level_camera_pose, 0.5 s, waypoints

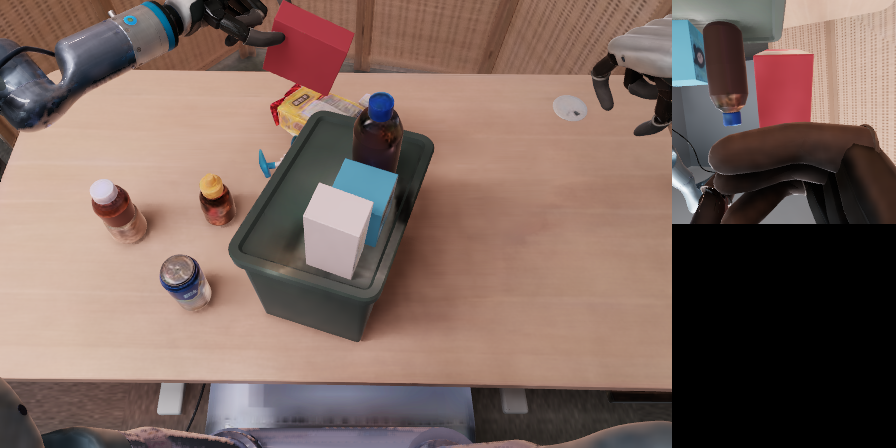R 333 450 392, -8 98 -19, -47 13 87, 38, tips -27 93 113, -45 128 133, -46 75 91, -54 66 71, -70 67 55. L -66 441 531, 94 25 -22, 25 -8 97, 32, tips -5 94 117, 12 125 139, 18 75 88, 38 80 89, 57 85 83. Camera 860, 0 87 48, 100 0 0
R583613348492598481453513587038t500500500i500500500m500500500r500500500l500500500 L483610383594525478525492597032t500500500i500500500m500500500r500500500l500500500

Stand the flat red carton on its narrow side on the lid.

R583613348492598481453513587044 L502623376594500466534497594000
